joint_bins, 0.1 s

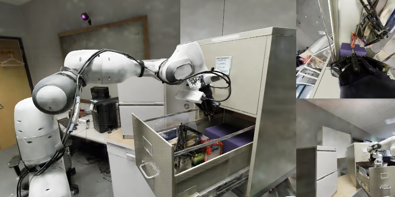R joints -22 2 -19 -95 2 120 -13, 513 -431 419, 32 -24 -92, 48 88 -7, 0. Camera -175 -548 681, 81 53 -25, 54 -84 -5

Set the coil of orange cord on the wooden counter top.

127 132 127 130 130 128 128 116
